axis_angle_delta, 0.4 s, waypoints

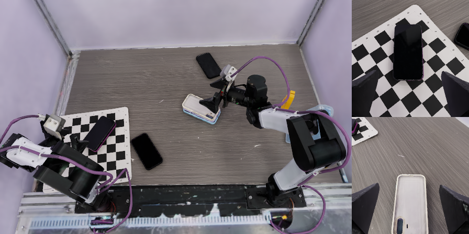R 361 -87 151, 49 86 -13, 87 -50 -1, 89. L 199 391 144, 79 -46 -40, -50 -87 1, 89. Camera -202 12 948, 50 3 -86, -2 -100 -4

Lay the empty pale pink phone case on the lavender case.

right position: 0.0 0.0 -0.4; rotation: -0.89 0.24 0.39 0.3; gripper: 9.0
left position: 0.0 0.0 0.0; rotation: 0.95 0.13 0.27 0.6; gripper: 9.0
